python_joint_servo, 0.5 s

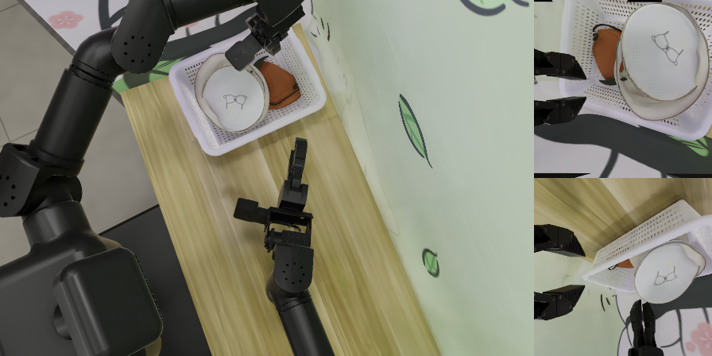R joints -75 -33 103 -111 8 27 6, 490 151 144, 52 74 -42, 32 29 90, 48. L joints -115 35 -135 -44 -15 -69 -55, 534 425 174, 9 26 -96, -24 94 23, 29. Camera 316 -38 1243, 7 14 -99, 90 -44 0
right.servo_j([-1.306, -0.570, 1.794, -1.930, 0.135, 0.470, 0.112])
right.gripper.move(0.048)
left.servo_j([-2.002, 0.607, -2.357, -0.764, -0.264, -1.202, -0.962])
left.gripper.move(0.029)

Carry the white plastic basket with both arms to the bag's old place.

right.servo_j([-1.427, -0.481, 1.876, -1.731, 0.223, 0.191, 0.202])
left.servo_j([-1.995, 0.630, -2.294, -0.805, -0.556, -1.267, -0.730])
